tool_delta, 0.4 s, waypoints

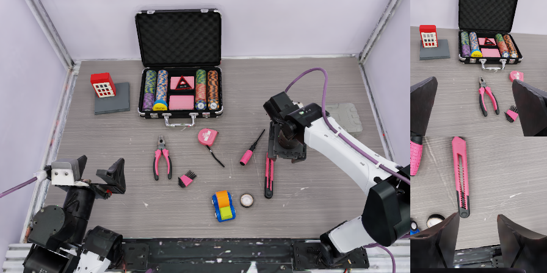R 206 845 409, 9 95 29, 99 -6 -12, 46. L -260 676 324, 11 -3 99, 98 -15 -11, 92. Camera 971, -2 87 49, 100 2 0

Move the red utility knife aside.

R476471543506462501499
